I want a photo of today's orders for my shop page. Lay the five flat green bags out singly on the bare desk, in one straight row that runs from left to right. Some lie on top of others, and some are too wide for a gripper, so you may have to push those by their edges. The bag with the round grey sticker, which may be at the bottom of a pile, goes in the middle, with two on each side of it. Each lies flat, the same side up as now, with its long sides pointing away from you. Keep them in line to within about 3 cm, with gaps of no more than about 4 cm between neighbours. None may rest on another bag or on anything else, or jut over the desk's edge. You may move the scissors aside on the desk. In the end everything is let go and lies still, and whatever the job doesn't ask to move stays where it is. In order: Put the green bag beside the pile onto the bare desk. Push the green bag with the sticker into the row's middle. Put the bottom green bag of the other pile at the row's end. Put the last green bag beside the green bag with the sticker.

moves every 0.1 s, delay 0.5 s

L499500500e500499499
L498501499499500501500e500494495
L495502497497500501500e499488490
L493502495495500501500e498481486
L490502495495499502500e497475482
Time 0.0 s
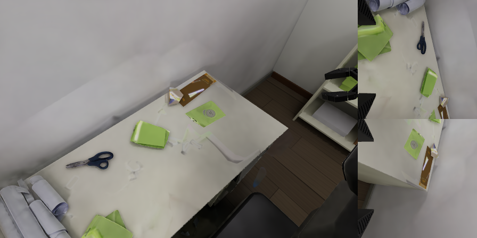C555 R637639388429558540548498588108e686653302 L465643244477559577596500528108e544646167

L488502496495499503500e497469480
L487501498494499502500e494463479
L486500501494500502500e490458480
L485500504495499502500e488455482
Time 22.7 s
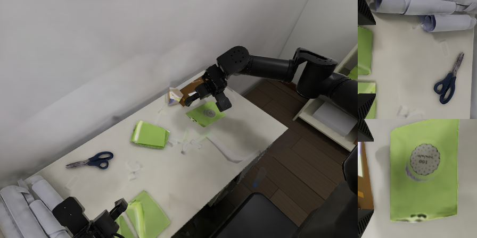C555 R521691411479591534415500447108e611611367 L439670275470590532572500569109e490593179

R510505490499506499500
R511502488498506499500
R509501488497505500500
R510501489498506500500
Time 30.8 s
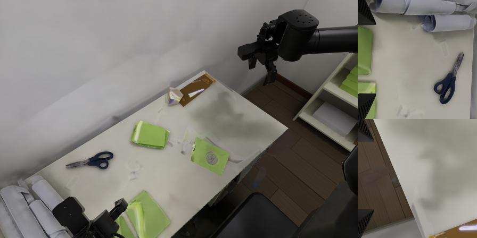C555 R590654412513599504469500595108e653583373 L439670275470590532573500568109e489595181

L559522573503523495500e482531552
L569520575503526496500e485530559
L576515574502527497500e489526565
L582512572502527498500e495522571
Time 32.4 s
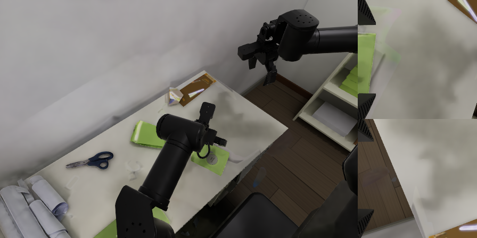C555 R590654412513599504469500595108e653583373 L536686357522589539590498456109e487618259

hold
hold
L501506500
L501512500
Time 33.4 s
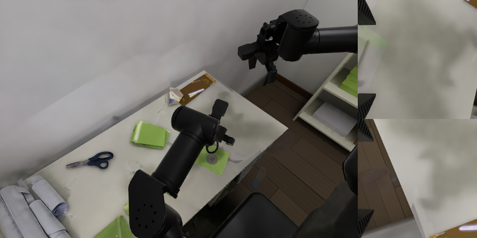C555 R590654412513599504469500595108e653583373 L541688359521590539587500451109e490619265

L496510493
L493505488
L492501486
L494500486
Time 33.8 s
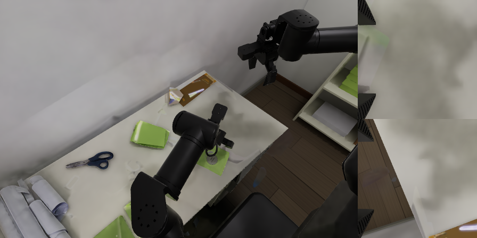C555 R590654412513599504469500595108e653583373 L541693358521590538587500451109e490621264

L494500486
L497500492
L496501492
L495500489
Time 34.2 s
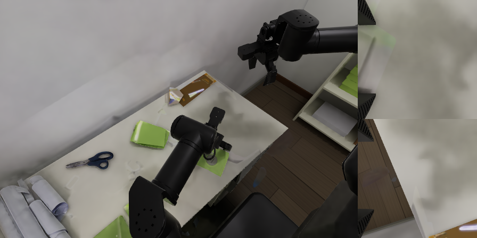C555 R590654412513599504469500595108e653583373 L539696355521590538587500451109e489622261

L492501486
L494501486
L494501486
L497500491
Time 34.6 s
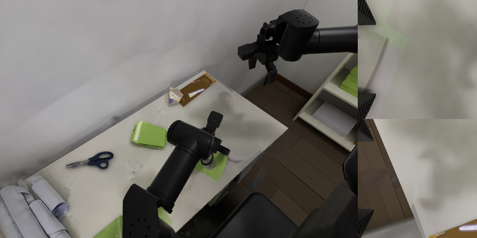C555 R590654412513599504469500595108e653583373 L537696351521590538587500451109e486622256

L497500491500503500500
L498501487500506500500
L495501485500506500500
L496500485500506500500
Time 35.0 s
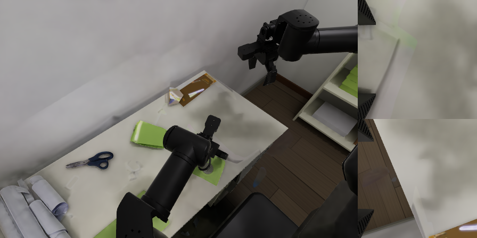C555 R590654412513599504469500595108e653583373 L534696347521590538587500451109e484621252

L495500485500506500500
L496500488500505500500
L496500489500505501500
L495499488500505501500
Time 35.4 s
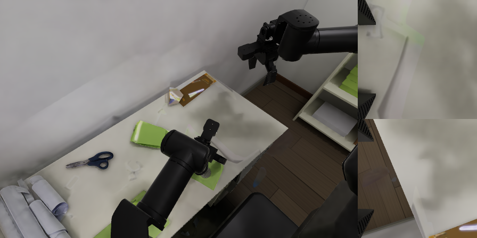C555 R590654412513599504469500595108e653583373 L533696342524590537585500447109e482620248

L494500486500506500500
L494500485500506500500
L494500485500506500500
L495500489500504500500
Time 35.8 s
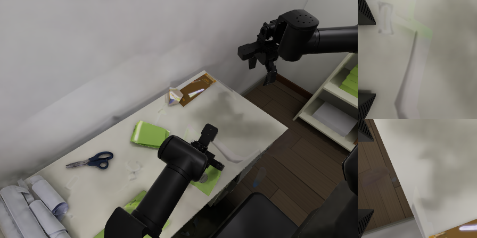C555 R590654412513599504469500595108e653583373 L531696337526590535580500440109e480617244

L494500489500504500500
L494500487500506500500
L492500486500506500500
L493500486500506500500
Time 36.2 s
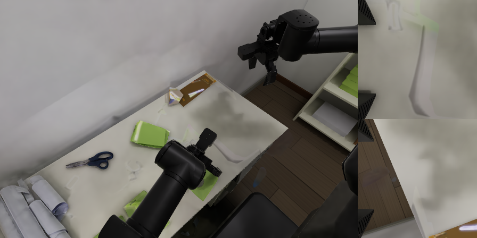C555 R590654412513599504469500595108e653583373 L529696331530590532574500433109e478615239

L493500487500506500500
L494500489500504500500
L492501490
L490500490
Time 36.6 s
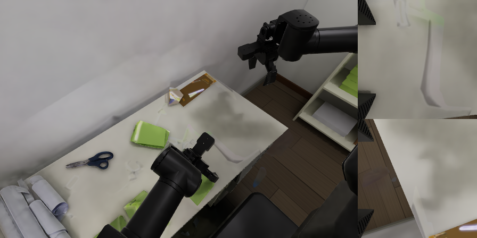C555 R590654412513599504469500595108e653583373 L527696327532590530570500428109e477613235

L489500490
L489500491
L489500490
L493500493
